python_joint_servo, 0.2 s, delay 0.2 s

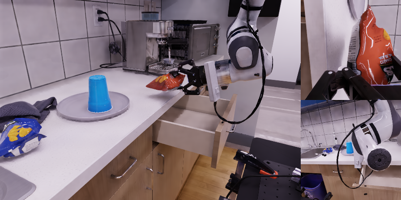R joints -43 24 -6 -135 116 114 -71, 517 -308 82, 95 15 -27, 26 5 96, 63. Camera 177 443 317, 48 -80 -36, -86 -51 0
arm.servo_j([-0.751, 0.418, -0.096, -2.354, 2.026, 1.996, -1.247])
arm.gripper.move(0.063)

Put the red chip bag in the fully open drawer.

arm.servo_j([-0.740, 0.414, -0.100, -2.353, 2.033, 2.004, -1.236])
